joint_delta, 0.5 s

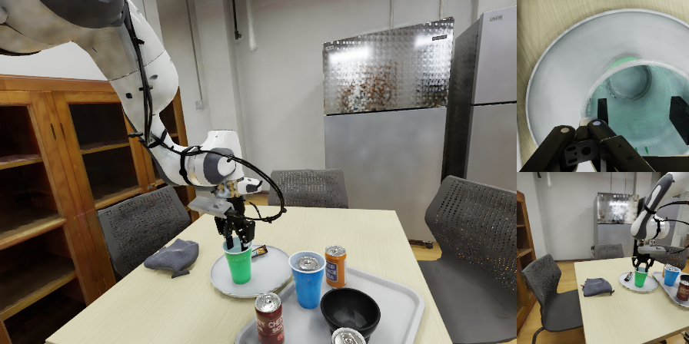R joints 5 32 -9 -116 6 146 10, 595 -42 113, -1 -1 -100, 34 94 -1, 54. Camera -12 -339 501, 92 32 -24, 30 -95 -10

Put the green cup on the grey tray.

R502454488505491448497500
